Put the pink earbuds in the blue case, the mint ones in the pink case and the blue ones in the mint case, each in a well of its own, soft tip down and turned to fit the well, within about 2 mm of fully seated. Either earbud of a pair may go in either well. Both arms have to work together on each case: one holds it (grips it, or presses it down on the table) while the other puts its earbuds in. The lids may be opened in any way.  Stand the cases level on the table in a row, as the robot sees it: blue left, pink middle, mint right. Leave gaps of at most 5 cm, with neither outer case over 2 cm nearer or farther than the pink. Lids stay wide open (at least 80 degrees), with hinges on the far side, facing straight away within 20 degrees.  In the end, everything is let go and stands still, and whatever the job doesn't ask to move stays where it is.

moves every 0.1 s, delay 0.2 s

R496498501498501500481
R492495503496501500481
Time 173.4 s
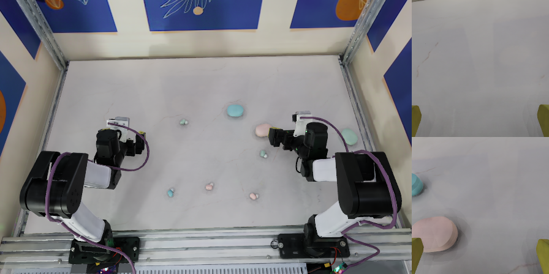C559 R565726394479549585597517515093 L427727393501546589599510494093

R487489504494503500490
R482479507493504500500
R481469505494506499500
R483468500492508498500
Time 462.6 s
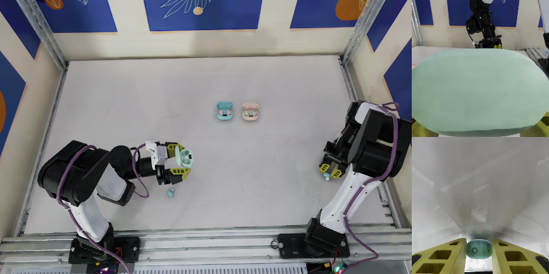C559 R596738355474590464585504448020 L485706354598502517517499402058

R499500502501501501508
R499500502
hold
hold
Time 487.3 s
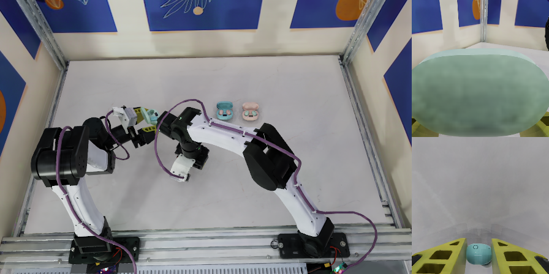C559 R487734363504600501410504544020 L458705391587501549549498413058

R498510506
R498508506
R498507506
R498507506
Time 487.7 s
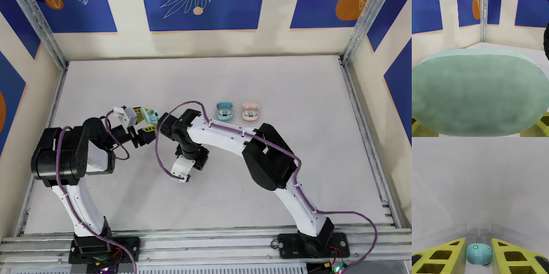C559 R487736363504600501410503544020 L458705391587501549549498413058

R499507506
R500506505
R501506504
R501505503
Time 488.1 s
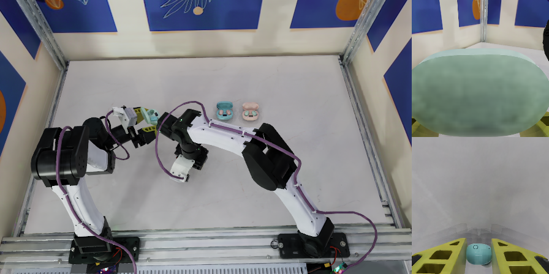C559 R486736364502600502410501544020 L458705391587501549549498413058

R502505502
R502505501
R502505500
R501505500
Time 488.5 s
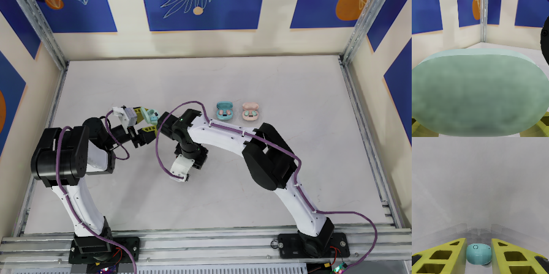C559 R486736365502600503410501544020 L458705391587501549549498413058

R501505499
R501505499
R501503499
hold
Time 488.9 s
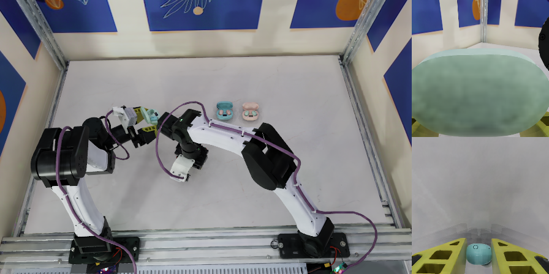C559 R486737365503600502410502544020 L458705391587501549549498413058

hold
hold
R500500500499500500518
R500500500500500500518
R500500500500500500510
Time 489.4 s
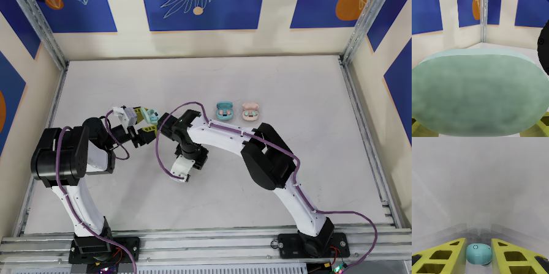C559 R486737365503600502410502544027 L458705391587501549549498413058

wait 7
R500486500
R500472499500501500500
R502466499501509500500
R505463499503516499500
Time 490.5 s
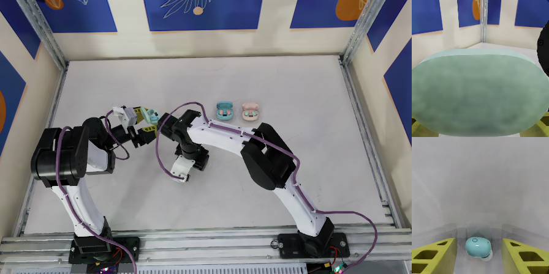C559 R486736365503600502410502544036 L458705391587501549549498413058

R511470496504523498500
R513472496505527498500
R512471497507529499500
R513471497508530500500
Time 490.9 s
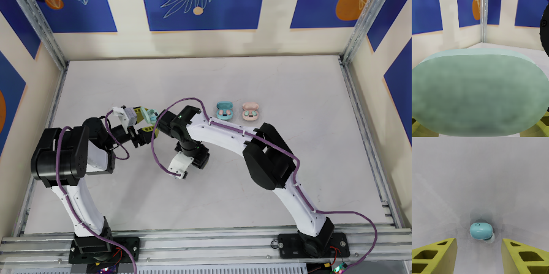C559 R488733365507600503418504558036 L458705391587501549549498413058

R514473496509531500500
R515476494509530500500
R514477494509530500500
R512477494510530501500
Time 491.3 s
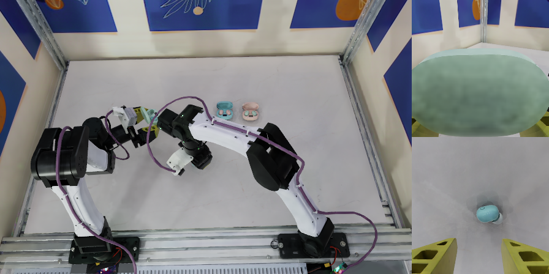C559 R492730366510599508438500578036 L458705391587501549549498413058

R510476495511530502500
R510476495511530503500
R509476495512529504500
R508477496513529505500
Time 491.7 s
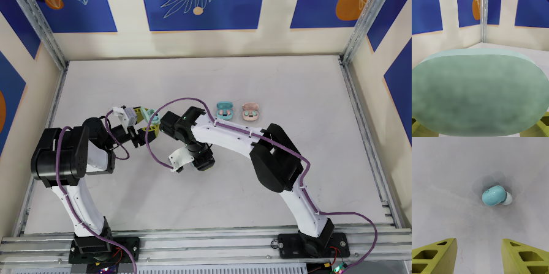C559 R495729365515598511461495592036 L458705391587501549549498413058

R506477497514529506500
R503477499515529508500
R501478500515529509500
R500478501516528509500
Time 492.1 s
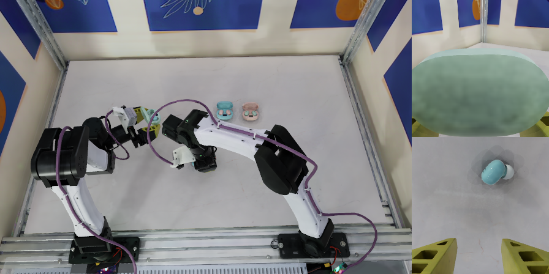C559 R500728364519597516487487598036 L458705391587501549549498413058

R498478501516528510500
R497479501516528510500
R496479501517529510500
R496479502517529511500
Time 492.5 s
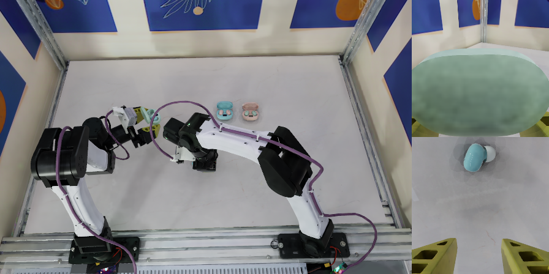C559 R501727363521596521513476596036 L458705391587501549549498413058

R495480502517528511500
R495479502517528511500
R494479502518528511500
R493480502518528511500
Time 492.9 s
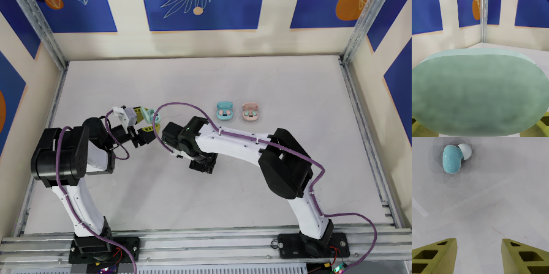C559 R501726363523594526538467586036 L458705391587501549549498413058

R493481502518528511500
R492482502518528512500
R491483503518528511500
R490484503518528511500
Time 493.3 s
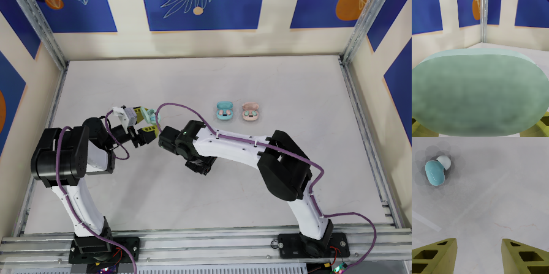C559 R500725363525592532560460569036 L458705391587501549549498413058

R488485503518528511500
R488487503517528510500
R489490502516528509500
R490492501516527508500
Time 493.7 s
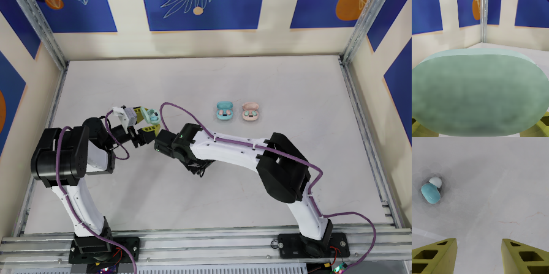C559 R497723363525589538579459546036 L458705391587501549549498413058

R490491501517527508500
R490491500517526509500
R490490500518525510500
R491490499518525511500
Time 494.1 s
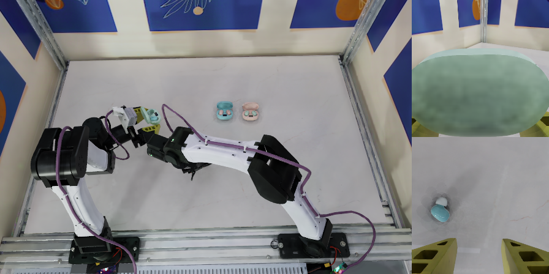C559 R494725363528586542590462520036 L458705391587501549549498413058

R489490499519524512500
R489490499519524512500
R488490499519524512500
R488490499519523513500
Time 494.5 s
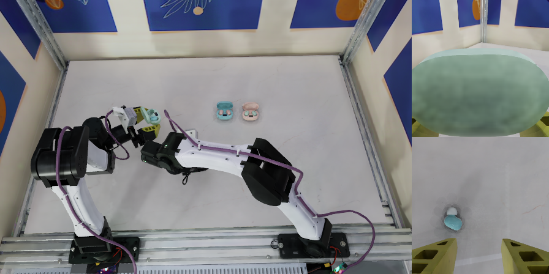C559 R490725362529583547595471494036 L458705391587501549549498413058

R490492499519523513500
R491493499519522514500
R493499503517519512500
R495503506515514509500
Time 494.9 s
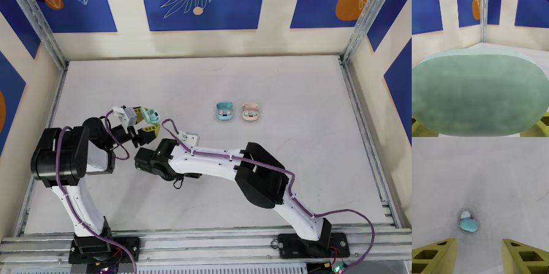C559 R487726362529580552594485470036 L458705391587501549549498413058

R496505508512511507500
R496505507510507506500
R498505506508505504500
R500505506507503502500
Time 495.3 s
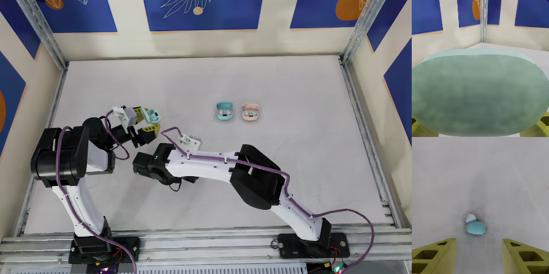C559 R486729362530578555591495458036 L458705391587501549549498413058

R500505507506502501500
R501506507506501500500
R501506507505501500500
R501504506505501499500
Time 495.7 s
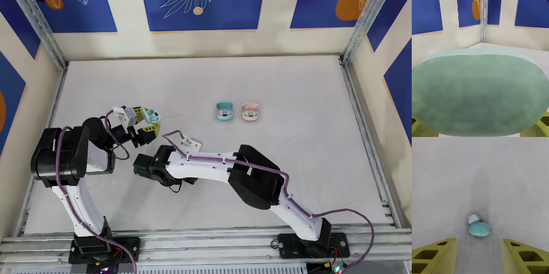C559 R486731363529577556590497457036 L458705391587501549549498413058

R501501505505501499500
R502499505505501499500
R502497505505501499500
R502497505505501499500
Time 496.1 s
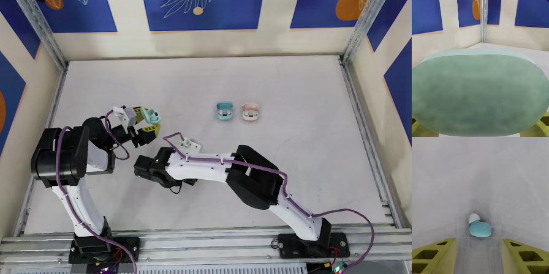C559 R485733363529577556590498457036 L458705391587501549549498413058

R502497505505501499500
R502498504504501499500
R501499502
hold
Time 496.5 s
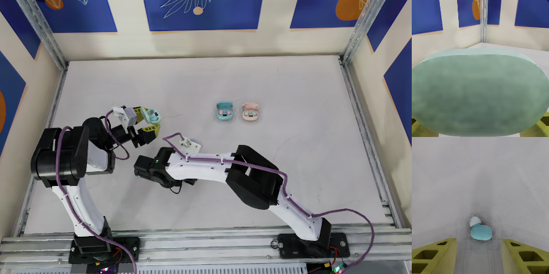C559 R486732364530575559590499456036 L458705391587501549549498413058

hold
hold
hold
hold
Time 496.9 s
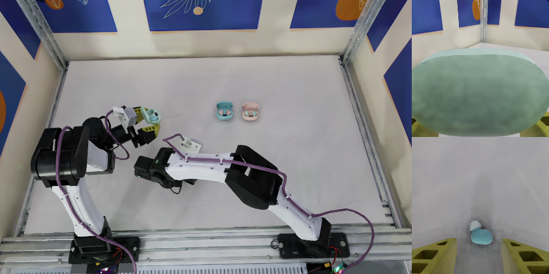C559 R486732364530574560590499456036 L458705391587501549549498413058

R501503500499501500500
R502507502499503500500
R502507501499503500500
R502507502499504500500
R501505503500505501500
R501504504500505501500
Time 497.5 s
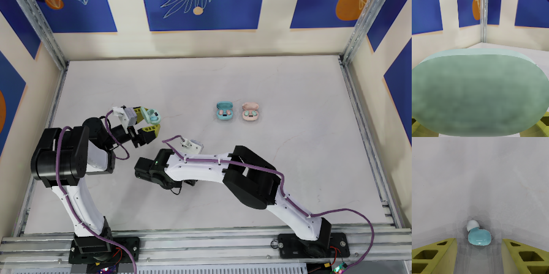C559 R487735364532574559589498454036 L458705391587501549549498413058

R501503504500505502500
R501502504499505502500
R500500503499504501500
R499499502499503501500
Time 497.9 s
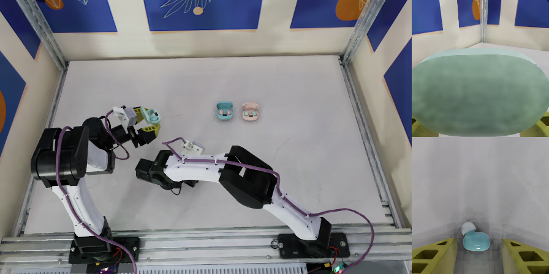C559 R487738365535574558587499450036 L458705391587501549549498413058

R500499501
R501498500
R501498500
hold
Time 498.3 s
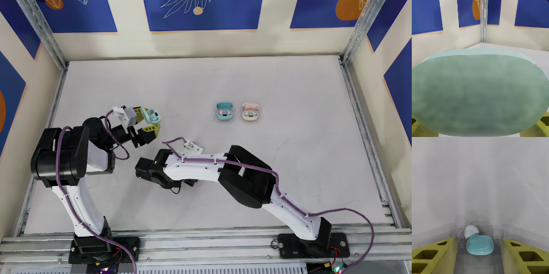C559 R487738366535574558586500449036 L458705391587501549549498413058

R501499500
R501499499
R501499498
R500499498
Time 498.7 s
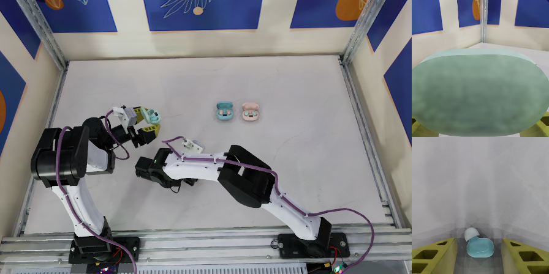C559 R487738366536574557585499448036 L458705391587501549549498413058

hold
hold
hold
hold
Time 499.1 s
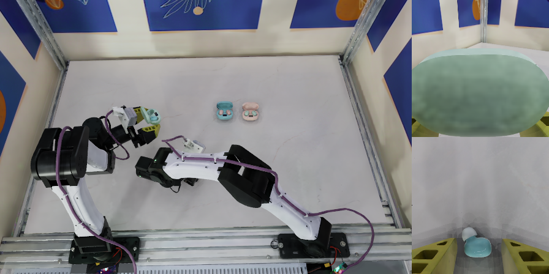C559 R488738366536574557585498448036 L458705391587501549549498413058

R499499500500500501495
R499499500500500501495
R499499500500500501495
R499499500500500500495
R499499500500500500495
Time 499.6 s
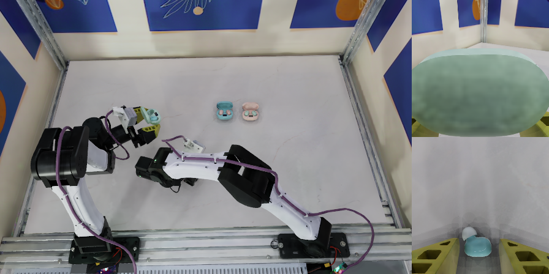C559 R488738366536574556585498448032 L458705391587501549549498413058

R500499500500500500495
R500499500500500500495
R500499500500500500495
R500499500500500500495
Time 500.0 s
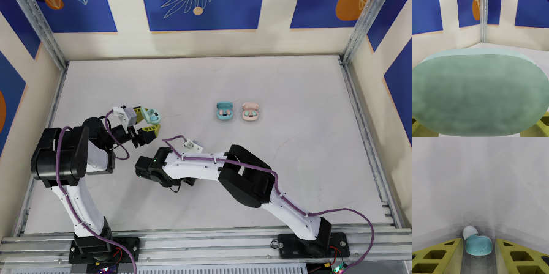C559 R487738366536575556585499448025 L458705391587501549549498413058

R500499500501500500495
R500499500501500500495
R500499500501500500495
R500499501501500500495
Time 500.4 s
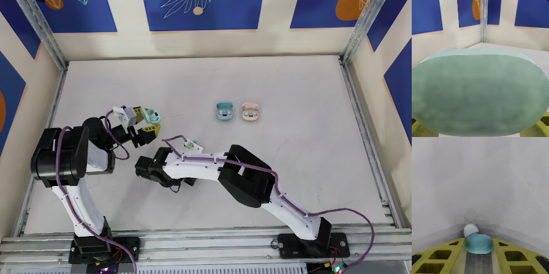C559 R487738366536575556585499448020 L458705391587501549549498413058

R500499500500500500495
R500499500500500500508
hold
hold
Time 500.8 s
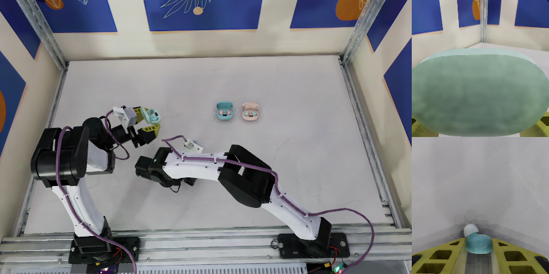C559 R487738365536575556585499448020 L458705391587501549549498413058

hold
R500484500501499499500
R500469500
R500471501
R505468500501493494500
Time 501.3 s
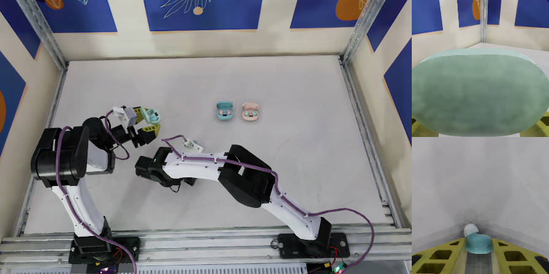C559 R487736366536575556585498448020 L458705391587501549549498413058

R509466498502487489500
R511464497503482485500
R512466496503478482500
R513472494503476479500
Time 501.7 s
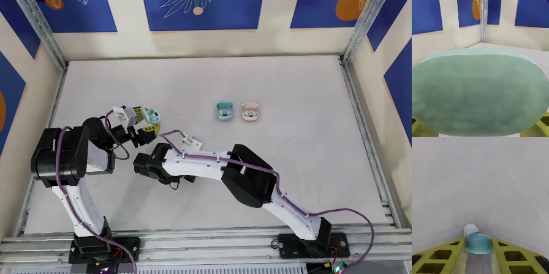C559 R489729366537572558588493453020 L458705391587501549549498413058

R512476494503475478500
R510477495503475479500
R507476497504475481500
R504475498505475482500
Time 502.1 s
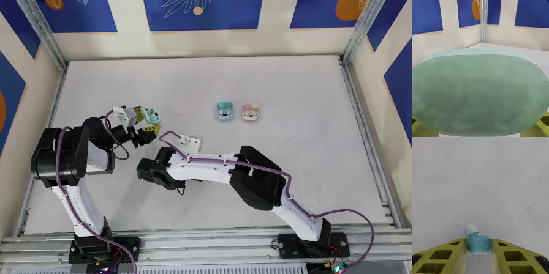C559 R494724363539565566592473472020 L458705391587501549549498413058

R502476499505475483500
R501477499505475483500
R501477499505475483500
R501477498505476483500
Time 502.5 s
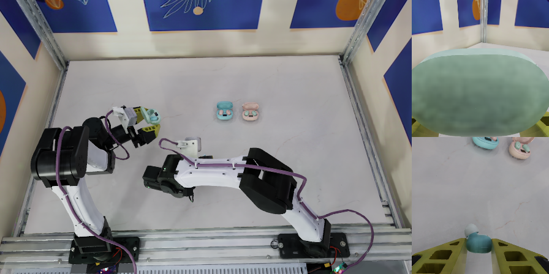C559 R498719362535558574589455493020 L458705391587501549549498413058

R500477498505476484500
R500477498506476484500
R500478498506475484500
R499477498506475484500
